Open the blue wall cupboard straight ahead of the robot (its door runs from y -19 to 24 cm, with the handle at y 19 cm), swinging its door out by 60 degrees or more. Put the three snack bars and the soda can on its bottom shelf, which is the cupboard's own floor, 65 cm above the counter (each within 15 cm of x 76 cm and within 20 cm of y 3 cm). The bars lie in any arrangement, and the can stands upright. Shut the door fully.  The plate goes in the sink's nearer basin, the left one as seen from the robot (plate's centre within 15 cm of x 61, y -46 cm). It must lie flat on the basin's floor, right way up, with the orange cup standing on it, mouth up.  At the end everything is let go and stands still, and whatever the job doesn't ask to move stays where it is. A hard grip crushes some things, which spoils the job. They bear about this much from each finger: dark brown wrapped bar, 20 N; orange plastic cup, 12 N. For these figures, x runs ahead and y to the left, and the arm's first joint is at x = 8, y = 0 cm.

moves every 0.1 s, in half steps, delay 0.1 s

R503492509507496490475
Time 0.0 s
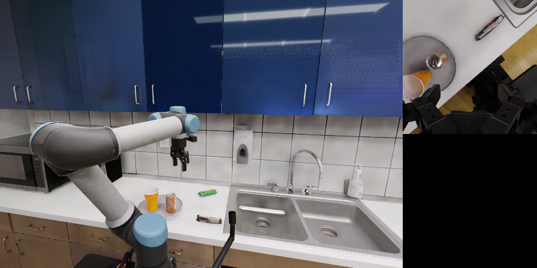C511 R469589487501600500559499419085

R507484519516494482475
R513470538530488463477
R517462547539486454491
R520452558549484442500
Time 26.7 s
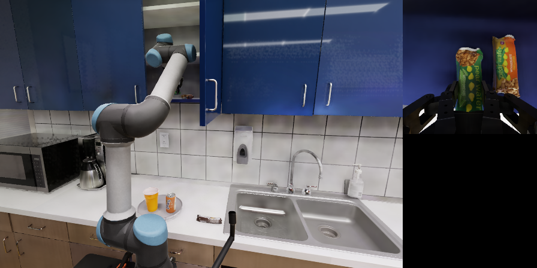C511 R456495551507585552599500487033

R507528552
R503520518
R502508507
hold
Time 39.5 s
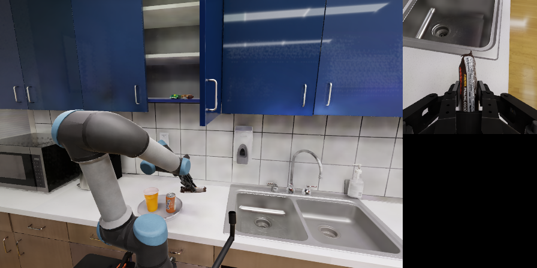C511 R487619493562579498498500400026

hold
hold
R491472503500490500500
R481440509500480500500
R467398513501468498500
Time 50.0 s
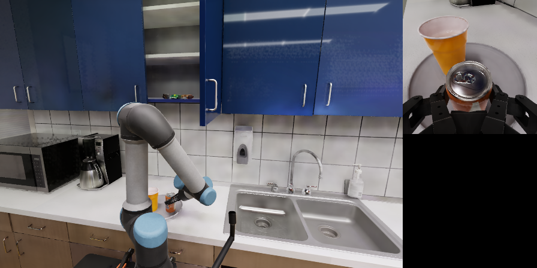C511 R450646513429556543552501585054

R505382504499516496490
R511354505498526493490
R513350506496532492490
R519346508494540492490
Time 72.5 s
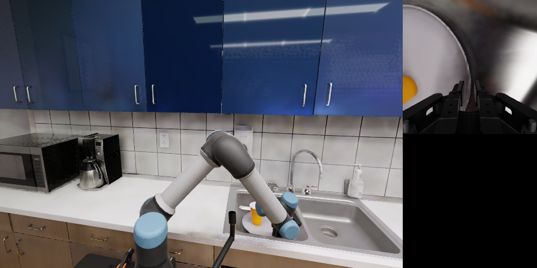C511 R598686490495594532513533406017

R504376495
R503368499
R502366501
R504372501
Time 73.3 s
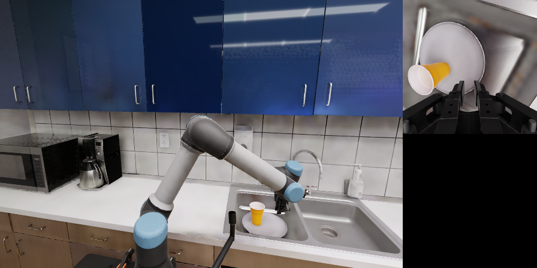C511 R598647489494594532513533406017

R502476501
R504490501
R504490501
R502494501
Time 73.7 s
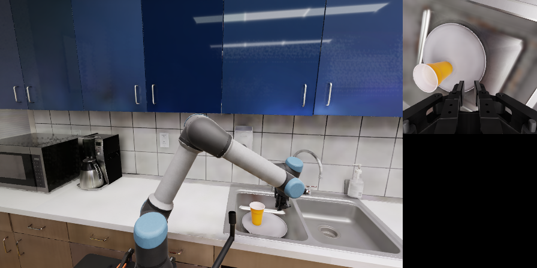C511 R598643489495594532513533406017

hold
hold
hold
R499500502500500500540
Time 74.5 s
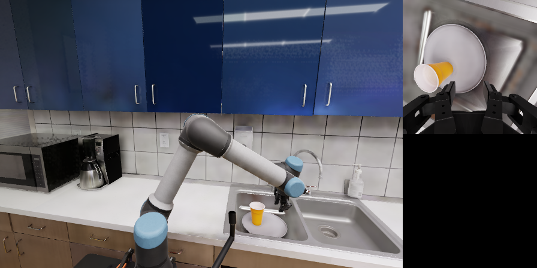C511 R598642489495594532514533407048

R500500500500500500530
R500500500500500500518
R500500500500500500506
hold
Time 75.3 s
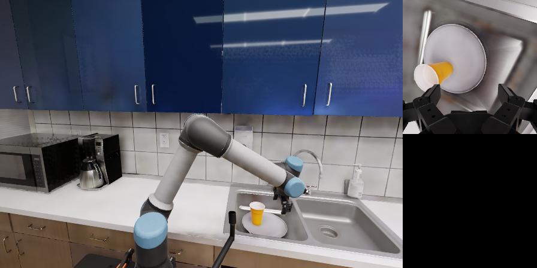C511 R598642489495594532514533407085

hold
hold
hold
hold
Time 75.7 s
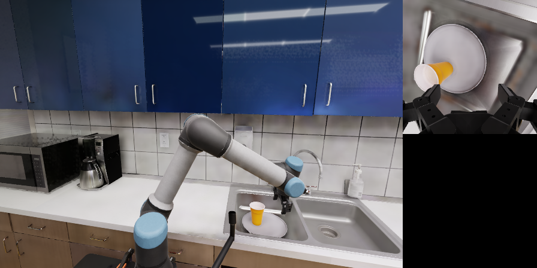C511 R598642489495594532514533407085

hold
hold
hold
hold
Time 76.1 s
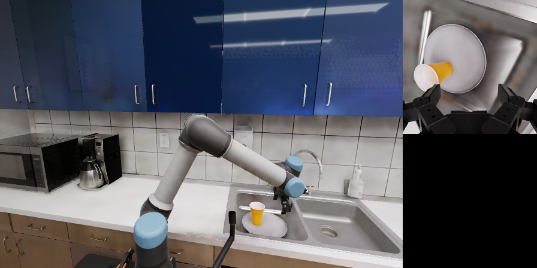C511 R598642489495594532514533407085

done
